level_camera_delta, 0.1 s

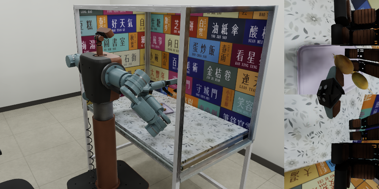R 233 590 1617, 20 97 -10, -97 18 -16, 38, tips -73 -73 108, -78 -120 115, -57 -134 113, -14 -81 62, 5 -92 52. L 32 716 1931, -3 99 10, 77 -4 64, 17, tips -66 83 98, -71 113 107, -47 118 104, -12 83 62, 8 92 53. Camera 851, 0 34 94, 100 0 0

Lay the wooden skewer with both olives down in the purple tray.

R500500500500500500502t500500500i500500500m500500500l500500501 L491509495495486506495t499500500i500500500m500500500r500500500l500500500
